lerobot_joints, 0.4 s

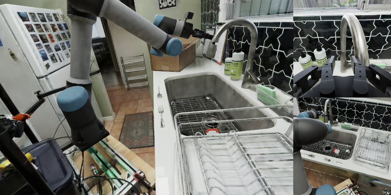R joints -204 -68 107 -194 -111 9, 672 -250 314, 63 -67 -39, -73 -69 0, 34. Camera -112 -623 429, 56 70 -45, 72 -68 -17
{"j1.pos": -204.2, "j2.pos": -67.9, "j3.pos": 106.9, "j4.pos": -194.2, "j5.pos": -110.7, "j6.pos": 9.0, "grip.pos": 40}

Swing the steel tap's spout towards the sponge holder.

{"j1.pos": -207.8, "j2.pos": -69.3, "j3.pos": 109.8, "j4.pos": -196.9, "j5.pos": -106.4, "j6.pos": 6.8, "grip.pos": 40}
